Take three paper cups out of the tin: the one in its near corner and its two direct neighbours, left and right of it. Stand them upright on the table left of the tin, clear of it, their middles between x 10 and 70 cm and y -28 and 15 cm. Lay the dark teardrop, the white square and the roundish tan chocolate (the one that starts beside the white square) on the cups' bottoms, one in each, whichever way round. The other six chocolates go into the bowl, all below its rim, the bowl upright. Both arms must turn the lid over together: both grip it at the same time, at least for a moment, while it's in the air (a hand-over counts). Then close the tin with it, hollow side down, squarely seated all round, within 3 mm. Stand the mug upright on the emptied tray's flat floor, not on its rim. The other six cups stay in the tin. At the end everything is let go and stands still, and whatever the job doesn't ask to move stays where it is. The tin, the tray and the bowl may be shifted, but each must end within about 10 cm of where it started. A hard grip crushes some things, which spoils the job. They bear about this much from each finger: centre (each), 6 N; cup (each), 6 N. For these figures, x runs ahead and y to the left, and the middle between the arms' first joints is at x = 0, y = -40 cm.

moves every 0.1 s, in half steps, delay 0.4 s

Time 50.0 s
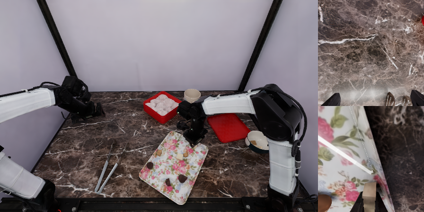C541 R542660365501600499578500563015 L423633387522589540595472510095

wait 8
R506472494497498497490
R513444485494496494490
R529414494493488496490
R539388510498480499490
R584392532503470505490
R627408549506464506490
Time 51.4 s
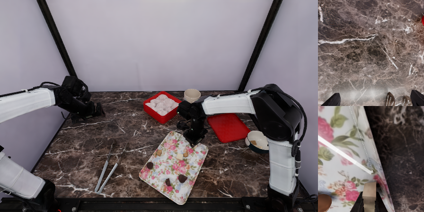C541 R543659364503600497577500563014 L423633387522589540595472510095

R667428555505462504490
R682446549502458501490
R685464525504452495490
R683472510507450492490
R684478485514448488490
